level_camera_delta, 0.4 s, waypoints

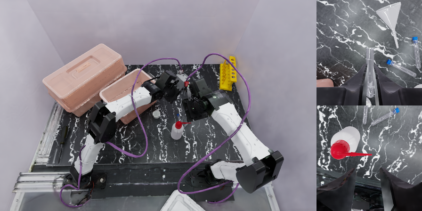R 171 706 389, -12 91 40, 96 0 28, 38. L 107 766 550, 60 66 46, 60 1 -80, 11. Camera 897, 1 84 54, 100 -2 0

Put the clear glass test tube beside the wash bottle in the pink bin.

R491514530498509501499 L456444497501496502492
